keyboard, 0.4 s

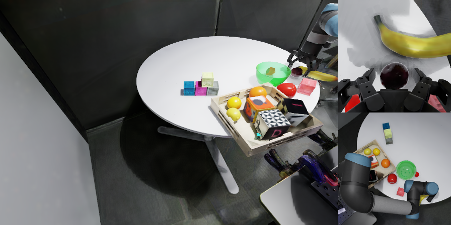R 638 523 761, -14 98 -10, 56 0 -83, 73. Camera 548, -6 71 70, 100 8 0

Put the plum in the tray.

-
